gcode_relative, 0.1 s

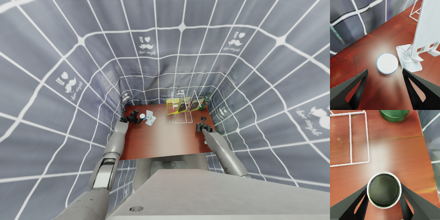R 483 -299 69, 48 -6 -87, -11 -99 1, 59. L 595 331 72, 56 -46 -69, -64 -77 0, 84. Base. Camera 161 58 973, 50 0 -87, -1 -100 0

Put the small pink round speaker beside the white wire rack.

T1 G91 G1 X-4.0 Y16.1 Z-2.1 A-0.2 B0.3 C0.9 S47.7
T2 G91 G1 X0.6 Y0.5 Z-1.3 A0.0 B-0.2 C-0.2 S84.1
